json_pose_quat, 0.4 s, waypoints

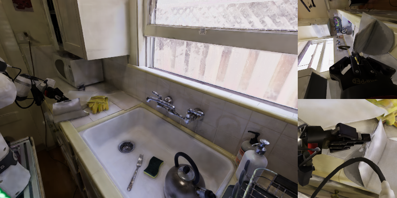R 477 -308 85, -86 -47 -21, 25 -1 -97, 9. Camera -533 -173 559, 67 -58 -47, -64 -76 2
{"arm": {"position": [0.477, -0.308, 0.085], "rotation": [0.283, -0.439, -0.644, 0.559], "gripper": 0.009}}

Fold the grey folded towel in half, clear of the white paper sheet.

{"arm": {"position": [0.480, -0.308, 0.079], "rotation": [0.284, -0.435, -0.644, 0.562], "gripper": 0.000}}
